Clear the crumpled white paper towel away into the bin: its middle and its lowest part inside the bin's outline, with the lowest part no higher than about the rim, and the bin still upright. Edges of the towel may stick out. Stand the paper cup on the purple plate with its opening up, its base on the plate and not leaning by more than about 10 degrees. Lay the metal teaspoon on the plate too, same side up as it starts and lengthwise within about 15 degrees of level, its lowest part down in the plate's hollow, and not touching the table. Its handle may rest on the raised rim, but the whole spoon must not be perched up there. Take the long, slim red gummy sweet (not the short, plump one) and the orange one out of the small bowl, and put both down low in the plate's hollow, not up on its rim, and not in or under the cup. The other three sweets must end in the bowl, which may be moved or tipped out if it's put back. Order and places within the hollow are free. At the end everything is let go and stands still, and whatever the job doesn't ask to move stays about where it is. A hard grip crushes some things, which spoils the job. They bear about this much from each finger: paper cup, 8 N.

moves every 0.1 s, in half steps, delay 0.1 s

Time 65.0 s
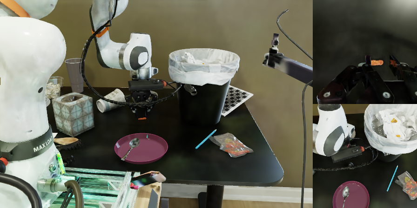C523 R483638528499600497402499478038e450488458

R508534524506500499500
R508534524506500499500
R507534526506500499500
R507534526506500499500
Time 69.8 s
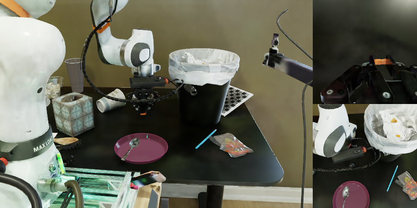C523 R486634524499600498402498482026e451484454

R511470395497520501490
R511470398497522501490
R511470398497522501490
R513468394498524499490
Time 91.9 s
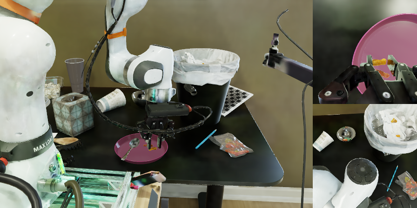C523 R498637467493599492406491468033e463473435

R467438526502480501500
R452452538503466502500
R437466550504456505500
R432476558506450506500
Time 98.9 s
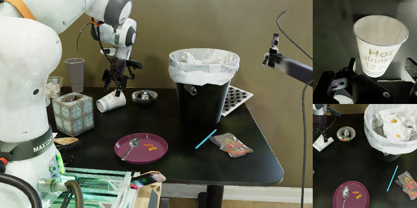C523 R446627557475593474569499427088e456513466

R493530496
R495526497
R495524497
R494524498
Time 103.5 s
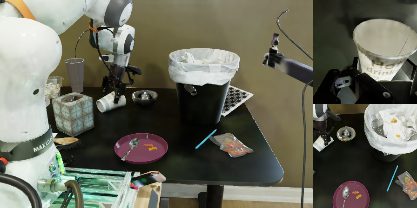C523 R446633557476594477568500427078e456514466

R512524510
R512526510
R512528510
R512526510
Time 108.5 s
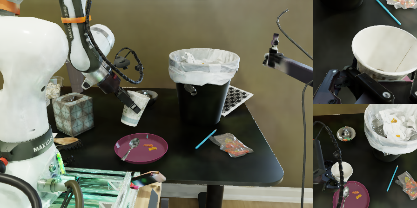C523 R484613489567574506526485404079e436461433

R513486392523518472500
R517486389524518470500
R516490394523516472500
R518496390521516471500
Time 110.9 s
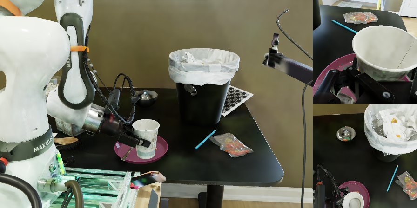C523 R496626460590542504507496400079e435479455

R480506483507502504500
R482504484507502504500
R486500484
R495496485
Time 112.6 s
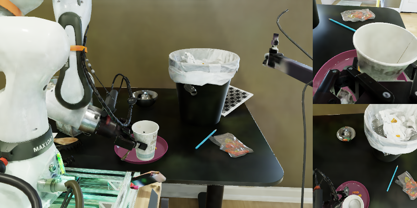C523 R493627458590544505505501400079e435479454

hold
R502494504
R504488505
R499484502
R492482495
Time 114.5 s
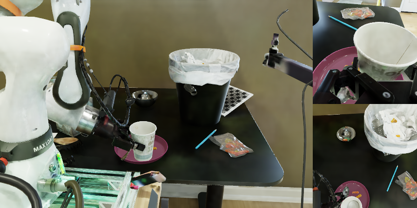C523 R491627457589545505506499400079e435478454

hold
hold
R500496500
R501494498
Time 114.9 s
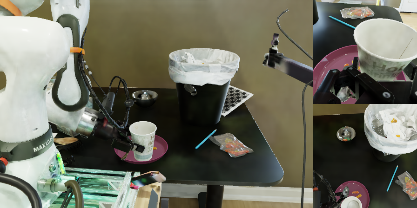C523 R491629457590544505506500400079e434480456

R501496498
R501496498
R501496498
R501496498
R501496498
R501496498
R501496498
R501496498
R501496498
R501496498
R501496498
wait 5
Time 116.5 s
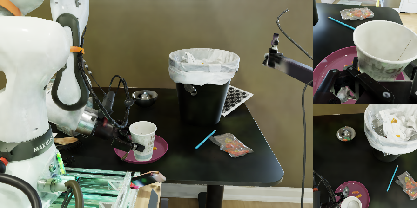C523 R491628456590544505505500400079e434480455

hold
hold
R499502502499500502510
R499502502499500502510
R499502502499500502509
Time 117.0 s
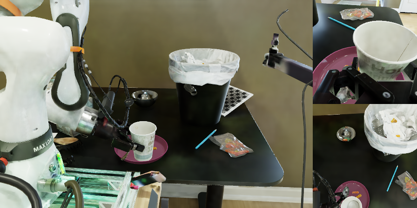C523 R491628457590544505505500400084e434479455

hold
hold
hold
hold
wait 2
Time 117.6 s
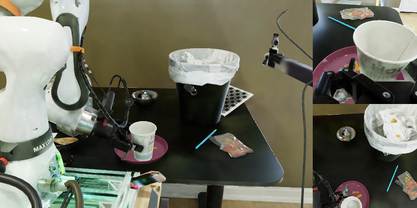C523 R491628457590544505505500400088e434479455

hold
R486494500
R471486498
R454474497
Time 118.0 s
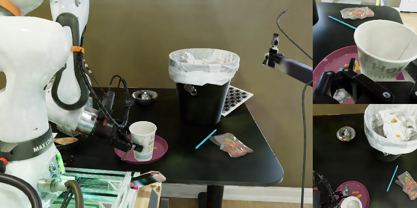C523 R490628457589545505505500400088e434479455

R443466496
R436450497
R433438497
R438434496
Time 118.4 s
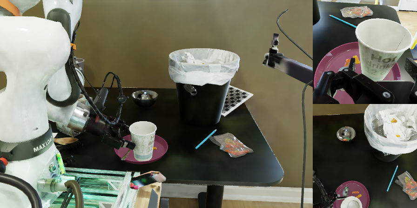C523 R483625456589546504504499400088e431475452

R444432495
R463446495
R480462494
R492476495
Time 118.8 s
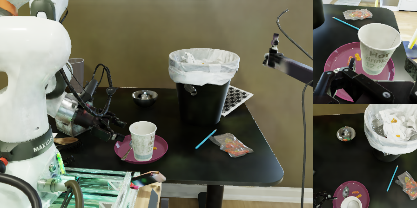C523 R476618457589546504505499400088e427469445

R496486495
R496492495
R495494497
R497494498
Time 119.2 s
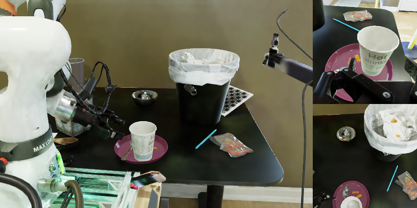C523 R476616456589546504505500400088e426467443

R497494501
R499494502
R500496500
hold
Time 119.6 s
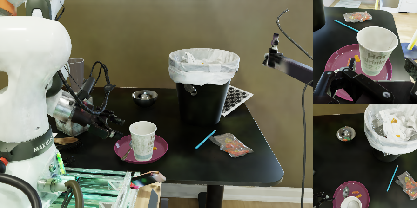C523 R475615456589545504505499400088e425467443

hold
hold
hold
hold
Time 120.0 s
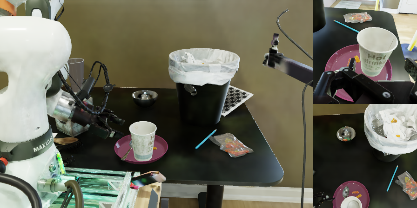C523 R475615456590544505505499400088e425467443

hold
hold
hold
hold
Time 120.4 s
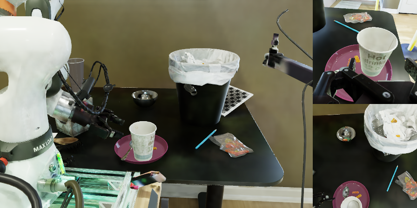C523 R475615456590544505505499400088e425467443

hold
hold
hold
hold
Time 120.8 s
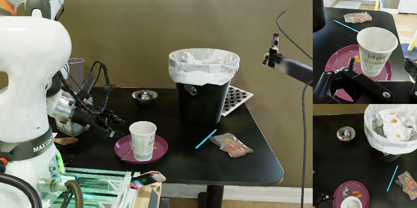C523 R475615456590544505505499400088e425467443

hold
hold
hold
hold
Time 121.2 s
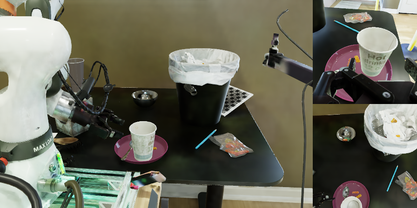C523 R475615456590544505505499400088e425467443

done
